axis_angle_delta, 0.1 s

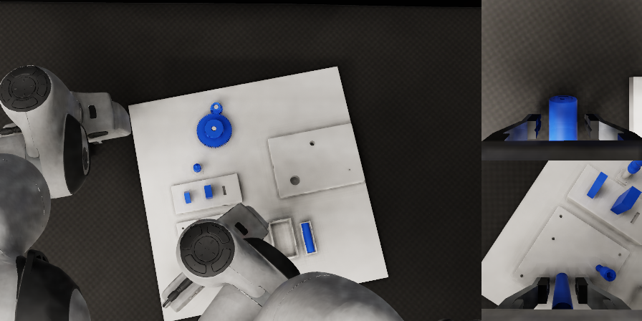R 343 74 29, 0 -1 -100, 69 -72 1, 30. L 551 319 23, 0 0 -100, 18 -98 0, 54. Camera 276 35 1121, 21 0 -98, 0 -100 0

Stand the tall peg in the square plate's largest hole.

right position: 0.3 0.2 0.4; rotation: 0.59 0.34 -0.73 0.6; gripper: 3.1
left position: 0.0 0.0 0.0; gripper: 5.4
